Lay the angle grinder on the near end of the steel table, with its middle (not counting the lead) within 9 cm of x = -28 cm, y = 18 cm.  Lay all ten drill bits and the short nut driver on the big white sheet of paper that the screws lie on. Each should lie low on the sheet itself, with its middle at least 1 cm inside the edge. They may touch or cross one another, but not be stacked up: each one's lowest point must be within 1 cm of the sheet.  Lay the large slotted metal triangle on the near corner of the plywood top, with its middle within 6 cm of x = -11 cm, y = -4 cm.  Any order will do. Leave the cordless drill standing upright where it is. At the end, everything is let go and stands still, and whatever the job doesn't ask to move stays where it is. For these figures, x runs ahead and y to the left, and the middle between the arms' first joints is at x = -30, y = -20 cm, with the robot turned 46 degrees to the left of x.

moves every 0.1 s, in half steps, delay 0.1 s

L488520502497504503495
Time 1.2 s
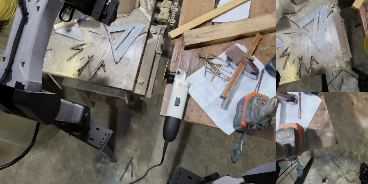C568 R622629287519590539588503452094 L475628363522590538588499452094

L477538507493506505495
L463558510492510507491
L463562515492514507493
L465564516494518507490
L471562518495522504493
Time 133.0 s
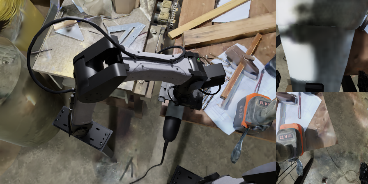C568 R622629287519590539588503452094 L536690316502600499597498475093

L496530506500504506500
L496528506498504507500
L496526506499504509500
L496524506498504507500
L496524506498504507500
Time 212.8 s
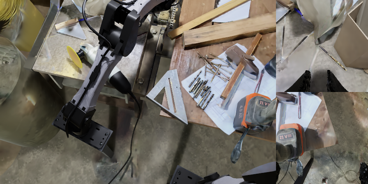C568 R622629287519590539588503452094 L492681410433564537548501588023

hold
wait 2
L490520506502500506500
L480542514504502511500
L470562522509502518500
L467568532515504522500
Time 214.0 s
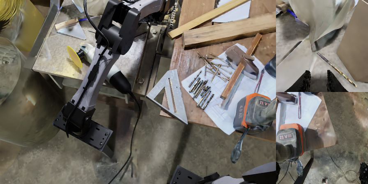C568 R622629287519590539588503452094 L486693415428555542551500586023

L473540525502502510500
L478536521501500508500
L477536518499500509500
L478538515499500509500
L475540514497500510500
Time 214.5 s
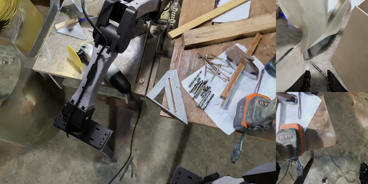C568 R622629287519590539588503452094 L483694419428554545551498586023

L475542512497498510500
L478540509497498510500
L481540505497498510500
L484540504495500510500
L486538501495500510500
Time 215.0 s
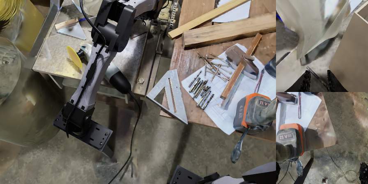C568 R622629287519590539588503452094 L481695421428553545551497586023

L486540501495498510500
L485540499495498510500
L487538499497498510500
L491524499498498505500
L496506501
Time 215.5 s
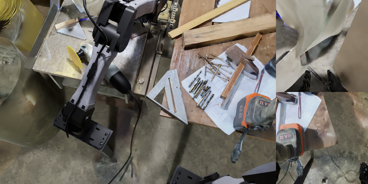C568 R622629287519590539588503452094 L480699421426552544551501586023

hold
hold
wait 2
L497500503
L491502505
L490504506
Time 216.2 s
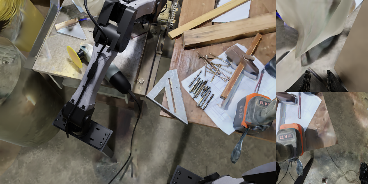C568 R622629287519590539588503452094 L479700421426551543551501586023

L490506506
L491508504
L496512500
L499514496
L499514496
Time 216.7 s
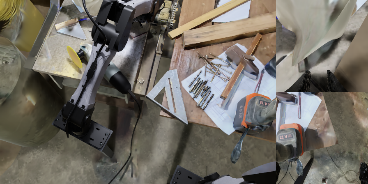C568 R622629287519590539588503452094 L477700423426551544550499586023

L499516496
L498518494
L498518494
L498522494
L497522493
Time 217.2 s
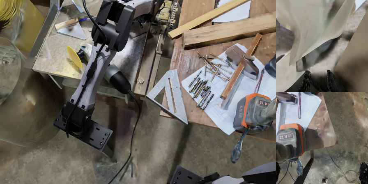C568 R622629287519590539588503452094 L478701423426551544550498586023

L497522493
L497522493
L498520494
L497520493
L499520492494502502500
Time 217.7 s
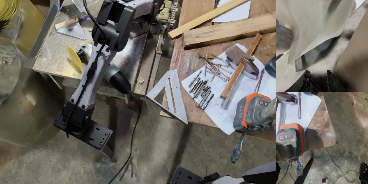C568 R622629287519590539588503452094 L478702423426550544550498586023

L499520492494502502500
L497520493494502502500
L499520492494502500500
L499520492494502500500
L502518493495502498500
L500500500500500500500
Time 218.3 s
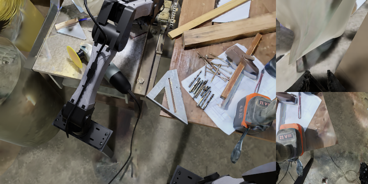C568 R622629287519590539588503452094 L477702423425548545551499586023

hold
hold
hold
L500502500500500500494
L502504499500500500494
L502506499499500498489
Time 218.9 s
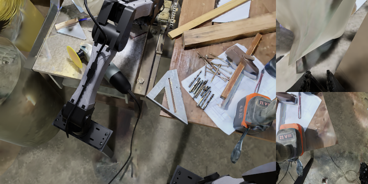C568 R622629287519590539588503452094 L477702423425548545551499586020

L502510499499500498492
L502510499499500498486
L502510499499500498489
L504512499
L504512499
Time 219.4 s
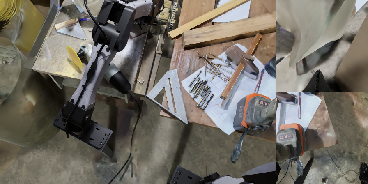C568 R622629287519590539588503452094 L476702423424546545551499586000

L504512499
L504512499
L504512499
L504512499
L504512499
L502512499
L502510499
L504510499
L502512499
L502510499
L502498499497502497500
L500484500497504497500
L500482500497520499500
L498482501498534501500
L497480510497540499500
L502474532504540499500
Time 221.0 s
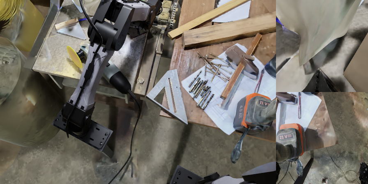C568 R622629287519590539588503452094 L475702420427546551558503581000

L503476542505532496500
L500478545506522493500
L500480543506516493500
L500480532504512494500
L502480521504508494500
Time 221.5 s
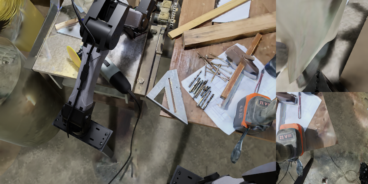C568 R622629287519590539588503452094 L474702424434545561569504572000

L503480514502506495500
L504480509502504495500
L503480507
L502480506
L502480506502502495500
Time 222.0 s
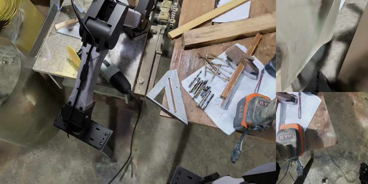C568 R622629287519590539588503452094 L474702426436545562571504570000

L502482506
L502482506
L504488500
L507496497
L512496491
L515496483
L517496478
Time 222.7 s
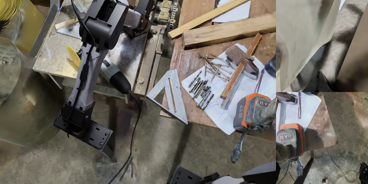C568 R622629287519590539588503452094 L474702426436544563571503571000

L519496471
L524496467
L528496461
L528496461496504500500
L528496461494504500500
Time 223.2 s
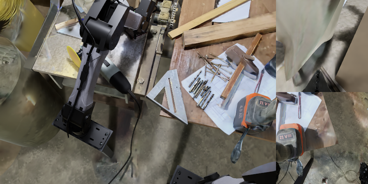C568 R622629287519590539588503452094 L475702424436543563570499571000

L523476465491504499500
L519456471491504499500
L523442472491500499514
L528426474495496498506
L541424480495486493505
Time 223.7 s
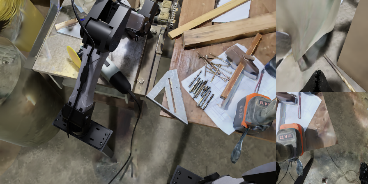C568 R622629287519590539588503452094 L478702420437547562571503570006

L549424483498476490500
L552430484501468487508
L543458468495464491507
L515482456488472502500
L508480454487474505506
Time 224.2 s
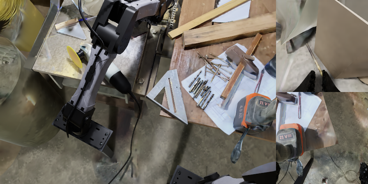C568 R622629287519590539588503452094 L490696421437557553562495579012

L506468459491476505506
L515456473497478503500
L511454474500484504500
L508456471497486508505
L505460474497488508505
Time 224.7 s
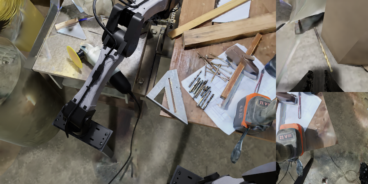C568 R622629287519590539588503452094 L494697417434563540551498586018

L508460477498488507500
L507460474497490508500
L504458471498496507500
L497458471497498510500
L496456480500500511500
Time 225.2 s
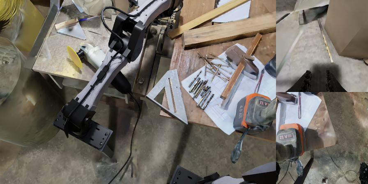C568 R622629287519590539588503452094 L497698416433566534545499589021

L495452487504500509500
L496452491504502511500
L497454493504502511500
L495452493504502511500
L495456491504502511500
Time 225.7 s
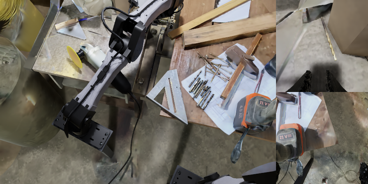C568 R622629287519590539588503452094 L498697415434567534544498590021

L487464490501502513500
L482468488497502514500
L482472488494500511500
L483476485493500509500
L485478484492500507500
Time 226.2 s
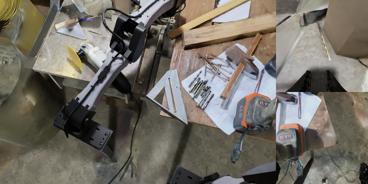C568 R622629287519590539588503452094 L498695416433564537545495589021

L485480484490500508500
L485482482490500506500
L486482482490500506500
L486484482490500506500
L484494481488500509500
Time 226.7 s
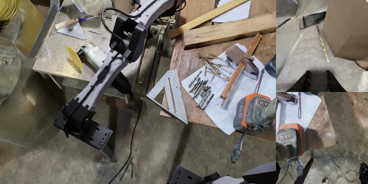C568 R622629287519590539588503452094 L499693416433564538545493589021

L484502481487500510500
L483508479485500510500
L484506481487500510500
L486506480487500510500
L486506480487500510500
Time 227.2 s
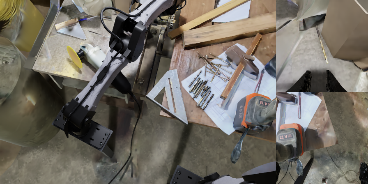C568 R622629287519590539588503452094 L498692416433564538545493589021

L486504482488500509500
L486502482488500509500
L486504482488500509500
L487500484488500507500
L487500484490500506500
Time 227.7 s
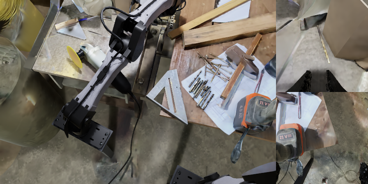C568 R622629287519590539588503452094 L498693416433563538545494589021

L478512493489506517500
L471522503489512526500
L476514516496514523500
L487502533508512514500
L497494548519510504500
L502494555525506499500
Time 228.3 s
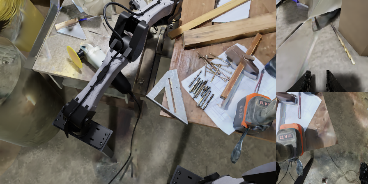C568 R622629287519590539588503452094 L492699411424556533549517585021

L503500557526504496500
L507504557528502494500
L509512557529500491500
L510522554527498492500
L503540546520496496500
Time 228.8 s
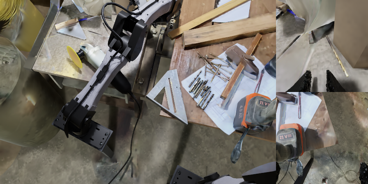C568 R622629287519590539588503452094 L491695415423552537551514585021

L500546532514496499500
L491538514503496503500
L486524503500496504500
L486514501500496504500
L484516498497498508500
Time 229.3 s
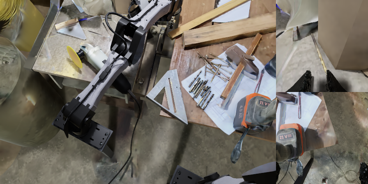C568 R622629287519590539588503452094 L493698420426552542551504586021

L481522495495498508500
L482522492493498509500
L486512492494498507500
L491500493496498506500
L495492493
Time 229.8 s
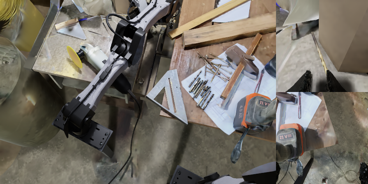C568 R622629287519590539588503452094 L492701421424551541550505587021

L495494493495500504500
L494498490491500505500
L493500488491500505500
L493500488491500505500
L493498488491500505500
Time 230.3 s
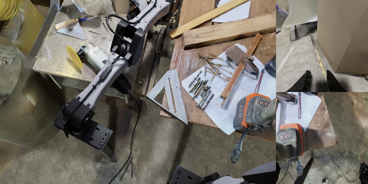C568 R622629287519590539588503452094 L492701421424551541549503587021

L493498488491500505500
L493496488491500505500
L493496488491500505500
L493498488491500505500
L493498488491500505500
L493498488490500506500
L493498488490500506500
L493498488490500506500
L493498488490500506500
L493498488490500506500
L491500493491506505500
L494502502490506506500
L494502500490506506500
